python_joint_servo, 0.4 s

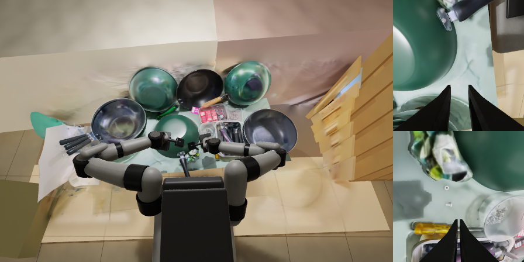R joints -45 47 -80 -122 -19 53 -42, 367 -76 99, 23 9 -97, 94 22 24, 2. L joints -60 65 -79 -135 -9 50 -60, 323 148 189, 1 -1 -100, -99 17 -1, 21. Camera -157 -1 1313, 46 -2 -89, -2 -100 1
right.servo_j([-0.789, 0.827, -1.397, -2.122, -0.337, 0.931, -0.736])
right.gripper.move(0.002)
left.servo_j([-1.049, 1.129, -1.384, -2.351, -0.153, 0.878, -1.039])
left.gripper.move(0.021)

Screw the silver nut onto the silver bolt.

right.servo_j([-0.778, 0.731, -1.378, -2.036, -0.299, 1.008, -0.803])
right.gripper.move(0.025)
left.servo_j([-1.049, 1.127, -1.384, -2.348, -0.157, 0.878, -1.044])
